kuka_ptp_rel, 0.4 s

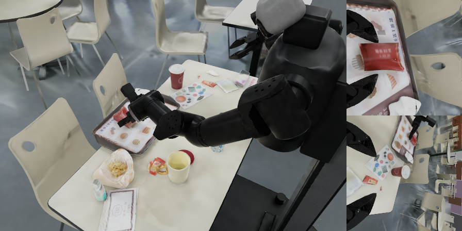R joints 4 -7 -48 -130 32 47 93, 374 -453 233, 76 29 -58, 36 -93 1, 92. L joints -52 4 -46 -42 48 39 16, 668 42 21, 62 -17 -76, -26 -97 1, 81. Camera -26 755 967, 38 -62 -69, -86 -52 0

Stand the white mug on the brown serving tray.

L: PTP_REL {A1 -0.35, A2 0.05, A3 -0.61, A4 0.27, A5 0.81, A6 -0.06, A7 0.26}
L: GRIP(87.6)
